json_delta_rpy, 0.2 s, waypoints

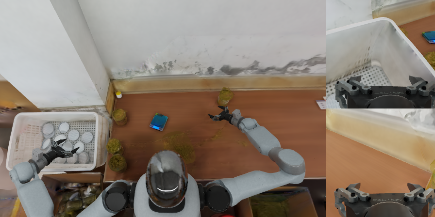R 603 -325 93, 68 53 -51, 64 -77 4, 101. L 305 569 197, 73 -38 -58, -49 -87 -4, 101. Camera -104 -5 1273, 52 3 -85, 2 -100 -2

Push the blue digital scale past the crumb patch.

{"right": {"position": {"x": -12.4, "y": 31.4, "z": 5.7}, "rotation": {"roll": -1.6, "pitch": 1.8, "yaw": 3.3}}}
